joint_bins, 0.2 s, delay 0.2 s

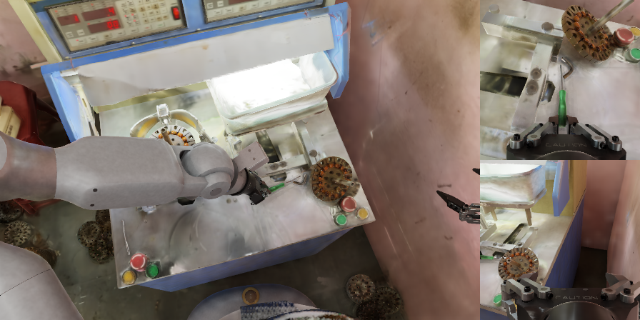R joints -133 51 109 122 56 -31 -49, 298 -436 189, 75 33 -57, 38 -92 -3, 101. L joints 131 63 -82 -113 -105 28 -8, 374 -68 20, 9 -46 -88, -94 -33 7, 13. Camera 120 35 845, 39 -5 -92, -12 -99 0

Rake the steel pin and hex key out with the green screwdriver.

128 128 128 128 128 128 128 255 125 129 133 132 146 125 150 0
